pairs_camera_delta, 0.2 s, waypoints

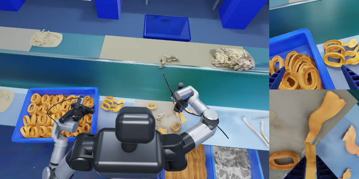R 381 192 1265, 7 57 82, 85 -46 25, 19. L -352 104 1132, 20 -42 89, 95 29 -8, 103. Camera 1275, 2 -47 -88

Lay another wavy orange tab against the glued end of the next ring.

R: position x=-41 y=-22 z=+9 rotation rx=+0.5 ry=-8.3 rz=-14.7 grip=-15
